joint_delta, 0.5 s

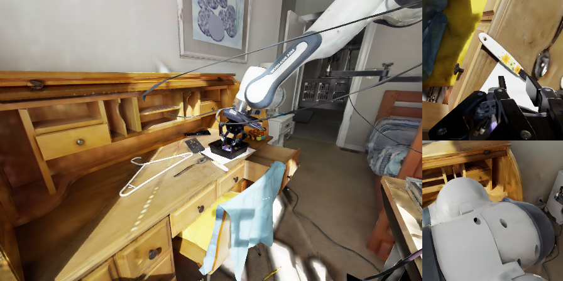R joints -9 37 8 -104 6 160 63, 734 -14 109, 33 11 -94, 89 31 35, 28. Camera 387 637 404, 52 -78 -35, -84 -55 -2

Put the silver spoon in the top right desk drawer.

R581605459697532403698501
